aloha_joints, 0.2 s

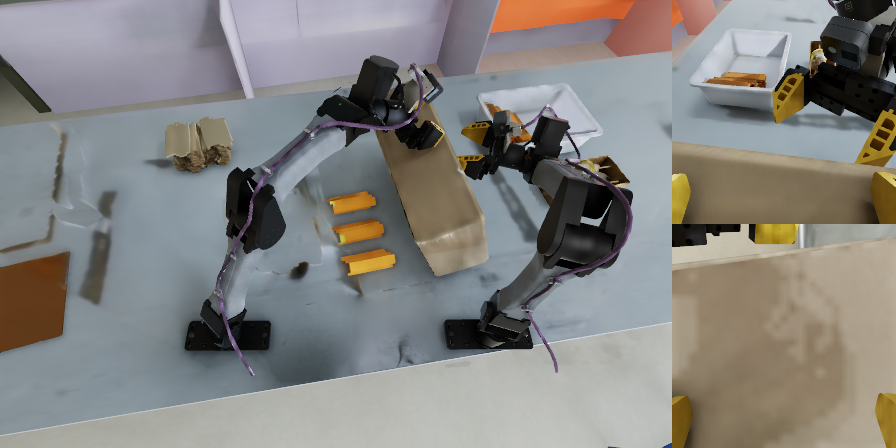R joints -17 99 62 3 -85 -31, 398 -259 233, 35 93 -4, 93 -36 -6, 93. L joints -42 127 130 -29 27 12, 406 -161 314, 29 -88 -39, -95 -31 1, 90. Camera -189 40 879, 50 1 -87, 0 -100 -1
[-0.740, 2.208, 2.270, -0.512, 0.469, 0.209, 0.97, -0.296, 1.732, 1.084, 0.047, -1.488, -0.538, 0.99]

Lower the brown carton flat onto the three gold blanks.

[-0.741, 2.199, 2.262, -0.513, 0.469, 0.211, 0.97, -0.305, 1.726, 1.105, 0.051, -1.439, -0.534, 1.00]
